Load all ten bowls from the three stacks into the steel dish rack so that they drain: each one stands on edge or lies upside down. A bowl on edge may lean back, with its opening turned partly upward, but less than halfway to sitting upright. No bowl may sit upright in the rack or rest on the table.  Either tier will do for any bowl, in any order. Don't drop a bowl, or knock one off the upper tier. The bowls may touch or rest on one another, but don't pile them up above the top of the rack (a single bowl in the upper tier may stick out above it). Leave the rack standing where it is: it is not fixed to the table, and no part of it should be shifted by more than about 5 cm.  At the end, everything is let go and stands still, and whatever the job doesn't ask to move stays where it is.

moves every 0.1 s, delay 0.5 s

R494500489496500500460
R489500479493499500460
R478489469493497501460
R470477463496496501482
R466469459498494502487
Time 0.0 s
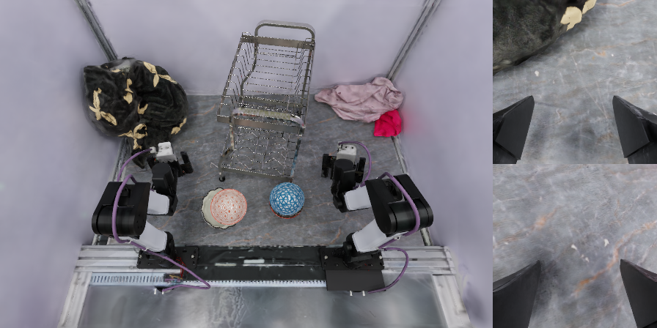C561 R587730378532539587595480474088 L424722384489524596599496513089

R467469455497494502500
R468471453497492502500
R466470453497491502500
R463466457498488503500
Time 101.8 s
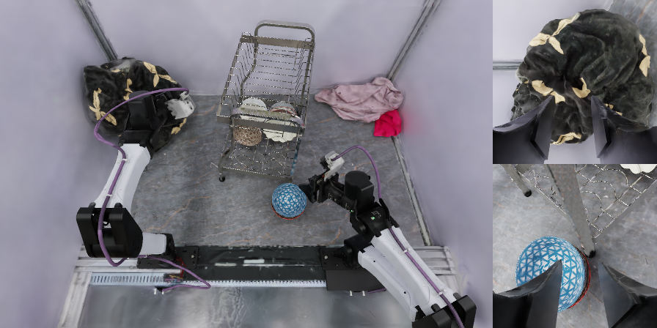C561 R541700346438535570578518560040 L422669404506540592538584461040

R495530496498496500500
R496522496499497500500
R497515495499497501500
R497510496500497501500
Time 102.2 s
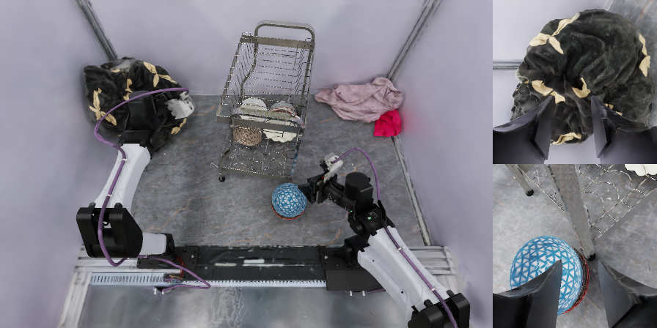C561 R540704347435533569575518563040 L422669404506540592538584461040

R498510496
R498512495498497500500
R498512494498497500500
R498511494498497500500
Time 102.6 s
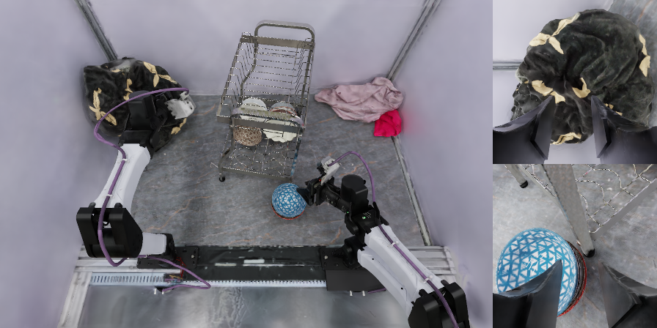C561 R540711348435534568575519563040 L422669404506540592538584461040

R498506495
R499502498
hold
hold
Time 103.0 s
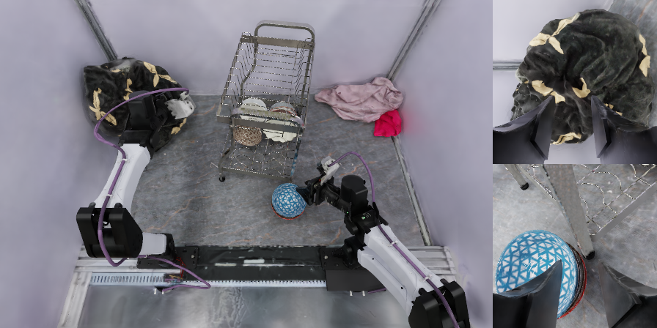C561 R540711348434533568575518564040 L422669404506540592538584461040

hold
hold
hold
R500503501498501499500
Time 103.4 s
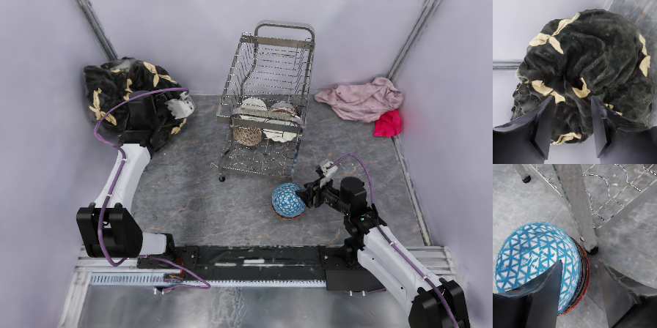C561 R539713346433534566574519565040 L422669404506540592538584461040

R500505502497501498500
R500504502498501498500
R500500502
R500495503
R501494503
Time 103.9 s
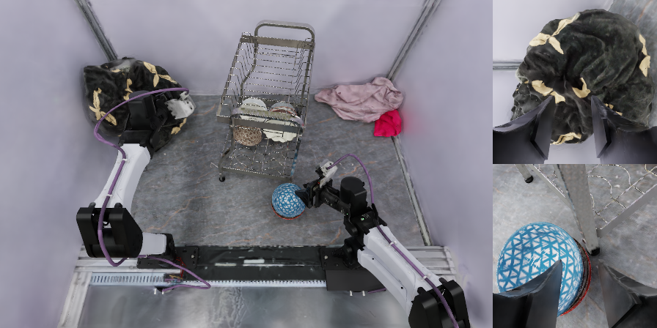C561 R539713346432534565573519566040 L422669404506540592538584461040

R501494503502502499460
R500494503502502500460
R500495502501501500474
R499495501500500500493
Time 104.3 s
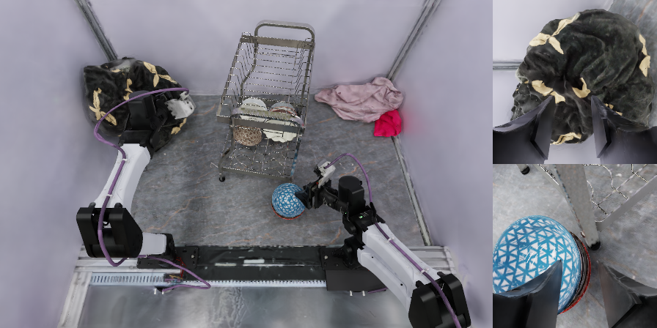C561 R539716346433538563573521565040 L422669404506540592538584461040

R499495501500500501493
R499495502501500501493
R499495502
R499495502
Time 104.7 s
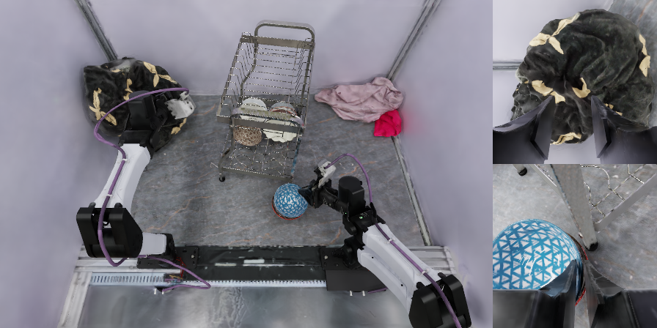C561 R540716346434538565574519564008 L422669404506540592538584461040

R499495502
R499495501
R499495502
R498495502
R498495502
R499495502
R498495502
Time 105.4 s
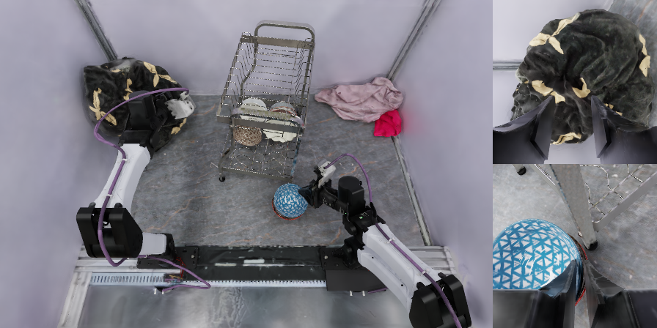C561 R540716346434538565574519564008 L422669405506540592538584461040

R498495502
R499496502
R499496501
R499496501
R499496501
R499496501
R499496501
R499496501
R499496501
R499496501
R499497501
R499497501
R499498501
R499498501
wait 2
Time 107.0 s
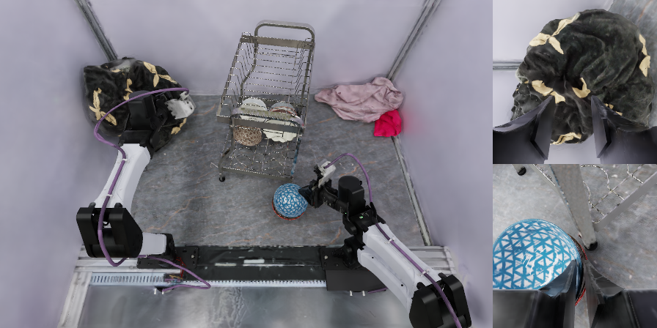C561 R540715346434538565574519564008 L422669405506540592538584461040

hold
hold
hold
hold
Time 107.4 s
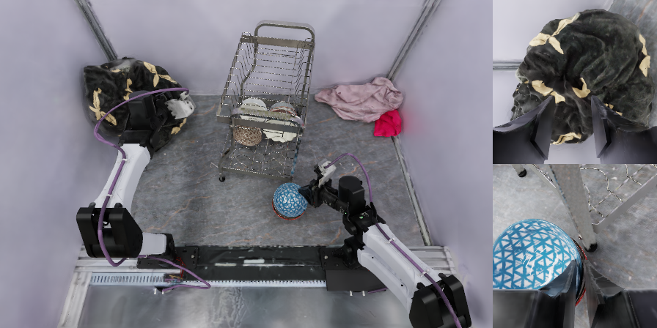C561 R540715347434537565574519564008 L422669405506540592538584461040

R500501499499500500518
R499501499499500500518
R500502499499500499516
R503515495495500497500
R505525491492500495500
R505526491492500495500
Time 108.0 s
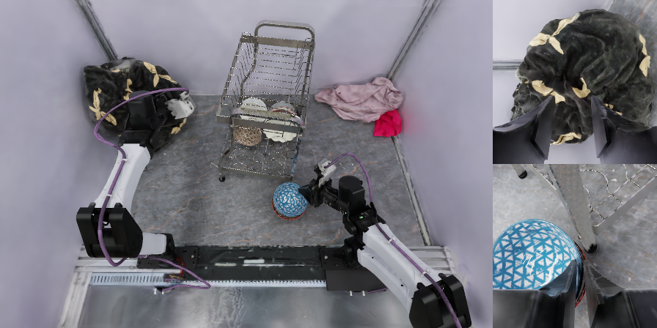C561 R539714347434537565574519564008 L422669405506540592538584461040

R506522490492500495500
R506518491492500495500
R505515492494500496500
R504510495496500497500
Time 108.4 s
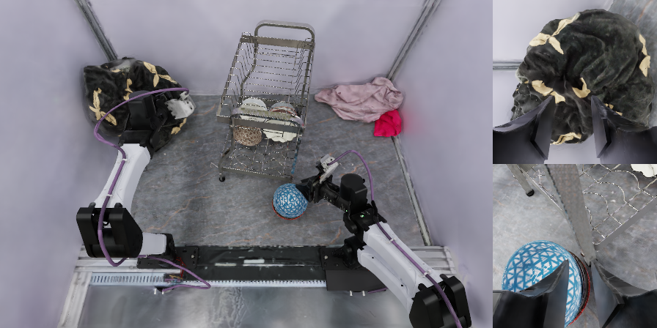C561 R538708349432529567573518566025 L422669405506540592538584461040

R503505497
R503504498
R503503499
R502502499
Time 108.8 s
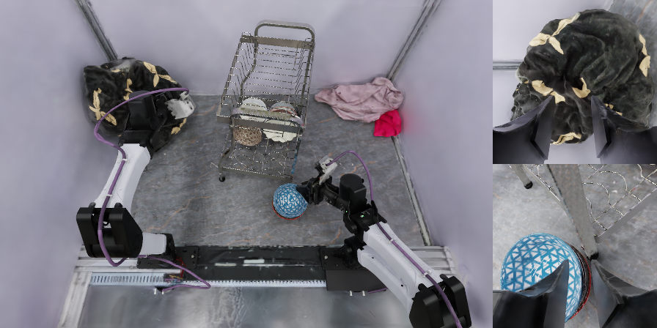C561 R539711348433534566574520565025 L422669405506540592538584461040

R501501499
hold
hold
hold
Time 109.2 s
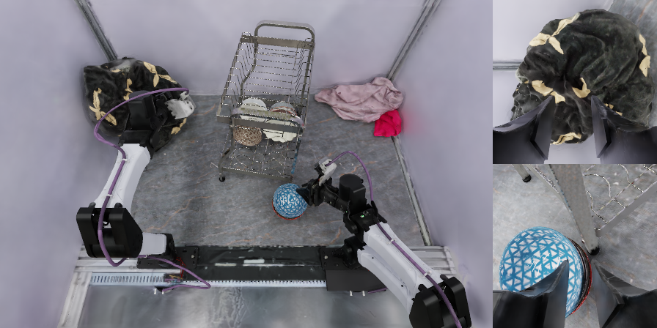C561 R539712347433536565574520564025 L422669405506540592538584461040

hold
hold
R501499501
R502499502
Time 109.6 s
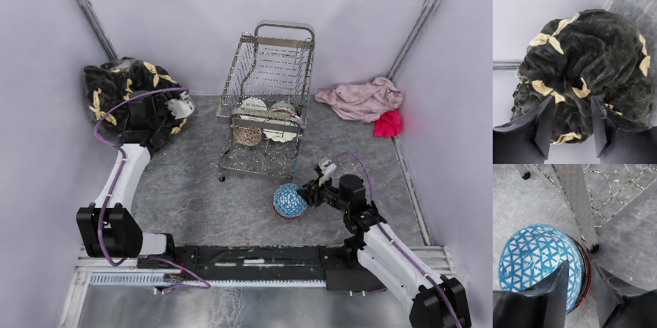C561 R539713346433537565574520565025 L422669405506540592538584461040

R502499502501500500475
R502499502501501500475
R501499502500501500485
R501499502
R501499502
R501499502
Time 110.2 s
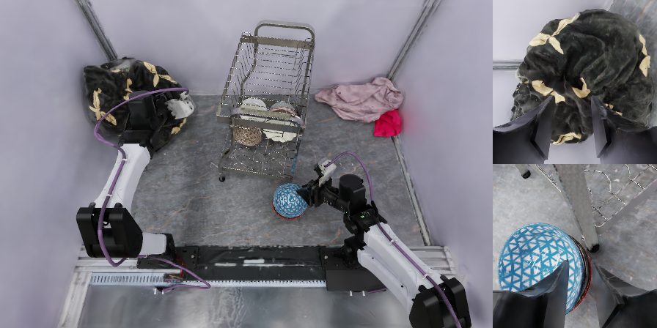C561 R539713346433538564574520565020 L422669405506540592538584461040

R501499502
R501499502
R501499502
R501498502
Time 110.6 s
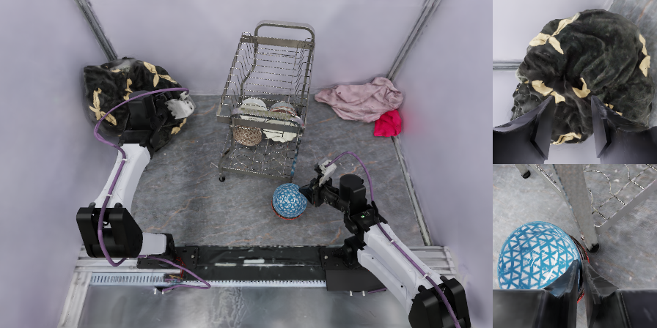C561 R539713346433538564573520565004 L422669405506540592538584461040

R501498502
R500498502
R500498501
R500498501
R500497501
R500498501
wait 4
R501499498498500499497
R503498494496500498497
R503486493496500499497
R502474493
R501463493
R499458493
R498456494502498502497
R497456495503498502497
R497471495502497502497
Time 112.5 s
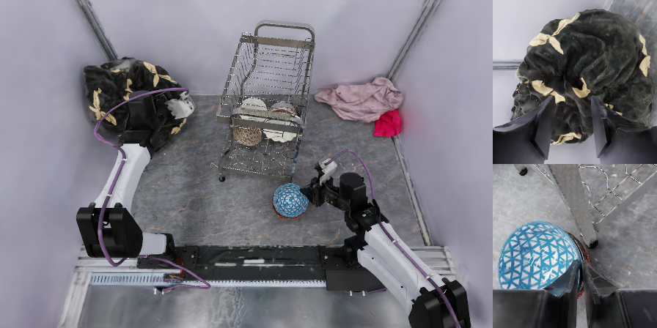C561 R540711346435541564575520563004 L422669405506540592538584461040

R497485495501497502497
R497497495500497501497
R496501495499497501497
R496499496500497502497
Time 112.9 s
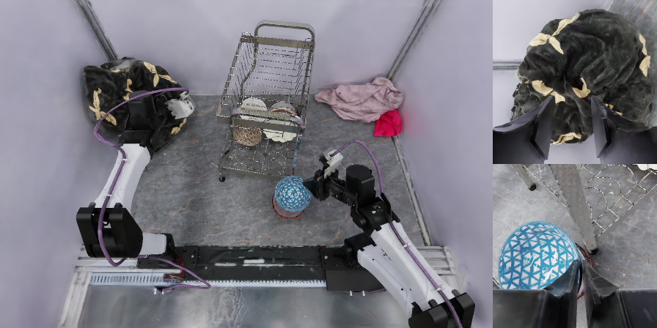C561 R541697346436539566576519563004 L422669405506540592538584461040

R496498497501497502497
R496498497501497502497
R496498497501497502497
R496498497501497502497
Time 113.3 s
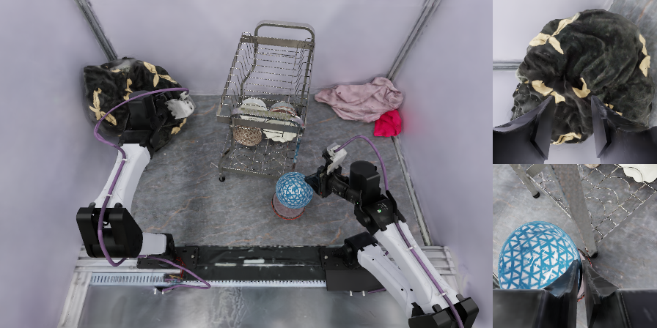C561 R541692346436538567576518562004 L422669405506540592538584461040

R497499498
R498501500
hold
R500501502
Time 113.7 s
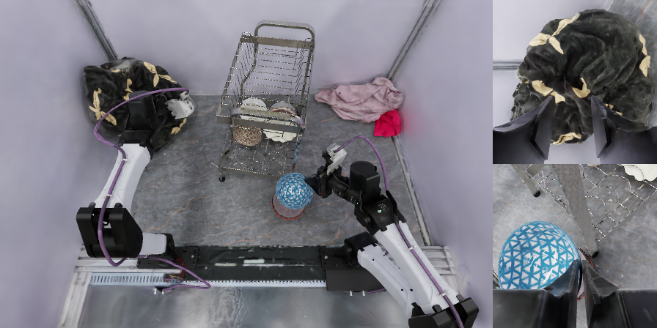C561 R541692345435538566575519563004 L422669405506540592538584461040

R500502502
R501503501
R501504501
R501504500
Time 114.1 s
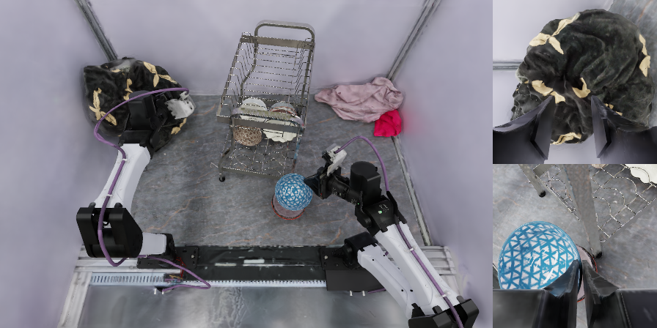C561 R540691344433537565574519565004 L422669405506540592538584461040

R501503500
R501502500
hold
hold
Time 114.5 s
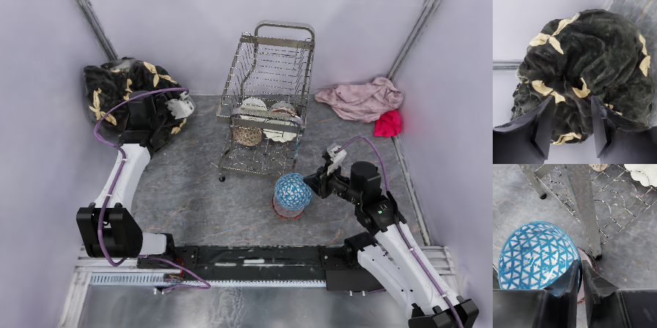C561 R540691345433536565573519565004 L422669405506540592538584461040

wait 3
R499499500502502498497
R497497500504503496497
R493494498506503495497
R490491497507502495497
R491488499509503495497
R492485502510505495497
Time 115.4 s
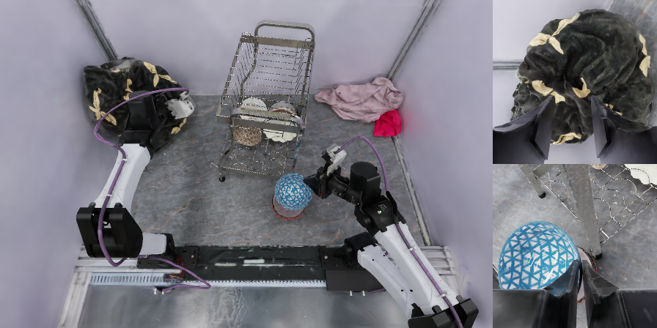C561 R540692345433536565574519565004 L422669405506540592538584461040

R489480504512506495497
R487475506515507495497
R483469510518508494497
R482464514520510494497
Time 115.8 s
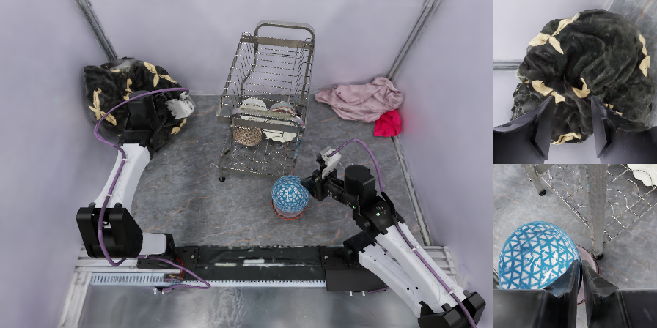C561 R537692343434538565573514566004 L422669405506540592538584461040

R480458520524513492497
R479451524528515491497
R477450526531518486497
R477449527534520483497
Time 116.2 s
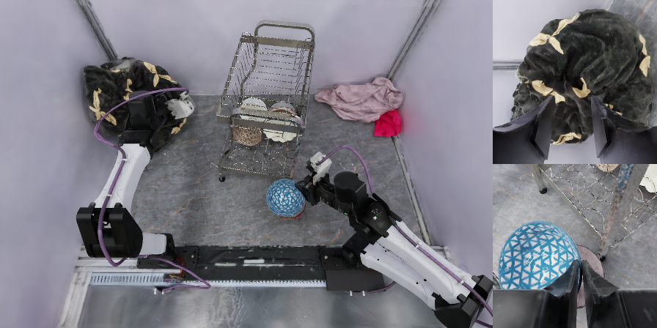C561 R532692340436538567573504568004 L422669405506540592538584461040

R477450531535521478497
R480452533535522475497
R486450539534520474497
R489448542532518474497
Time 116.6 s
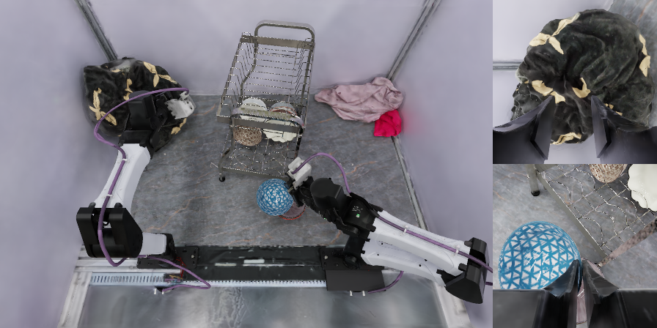C561 R523692342443537573574483566004 L422669405506540592538584461040

R492448544530512475497
R493450546528508476497
R494456545527502476497
R491461541526497475497
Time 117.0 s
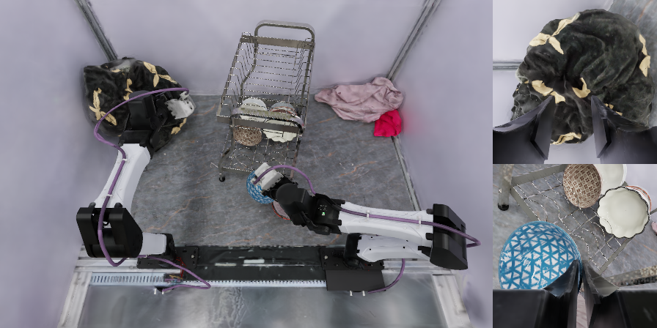C561 R512688349460528587570447549004 L422669405506540592538584461040

R480469533526488475497
R472475526525482475497
R466489519523477476497
R463503512521474476497
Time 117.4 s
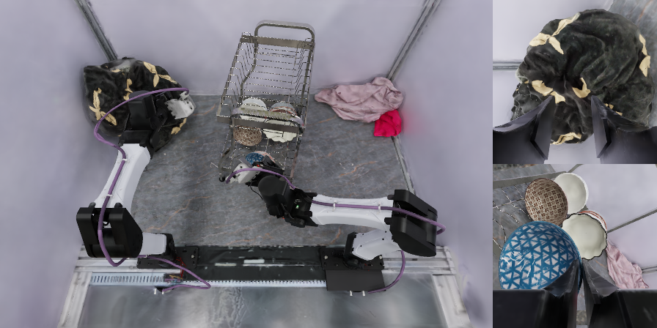C561 R508683362472514595554421528004 L422669405506540592538584461040

R461513507518473478497
R459517505517474480497
R464512505514478485497
R470508507513483489497
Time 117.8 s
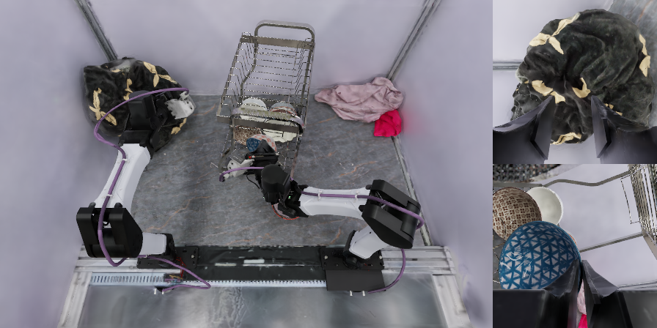C561 R504679373466503594532407515004 L422669405506540592538584461040

R480496504511489494497
R487486502510494498497
R491477500509497501497
R494474501508498502497
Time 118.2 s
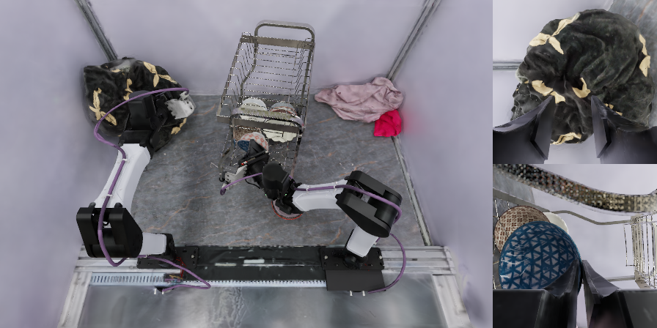C561 R496687377447503585511401510004 L422669405506540592538584461040

R495476501507499502497
R496477502507500502497
R497477502507500503497
R497479502505501503497
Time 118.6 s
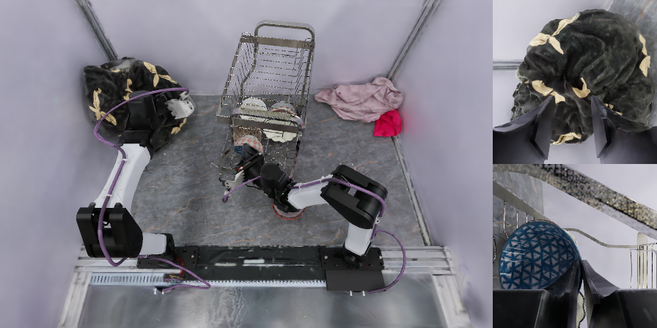C561 R490696378436507577499400507004 L422669405506540592538584461040

R498483502504501503497
R499490501
R501496499
R501499499
